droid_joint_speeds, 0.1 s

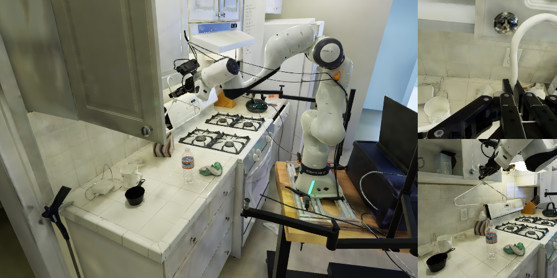R joints 17 -6 -15 -121 -81 160 -97, 690 6 455, 84 -30 -46, -28 -95 10, 8. Camera 339 1113 780, 14 -89 -43, -99 -16 0

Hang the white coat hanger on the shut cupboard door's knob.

[0.03, 0.20, 0.03, 0.23, 0.08, -0.10, 0.02, 1.00]
